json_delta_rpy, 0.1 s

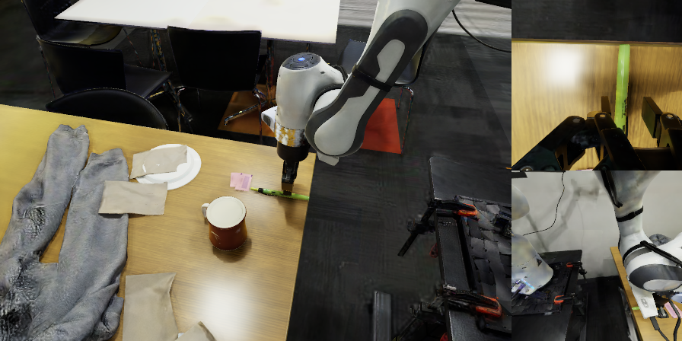R 528 -145 42, -1 2 -100, -3 100 2, 36. Camera 471 423 683, 17 -67 -72, -97 -25 0

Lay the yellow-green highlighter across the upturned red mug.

{"arm": {"position": {"x": 0.1, "y": 0.1, "z": -3.6}}}
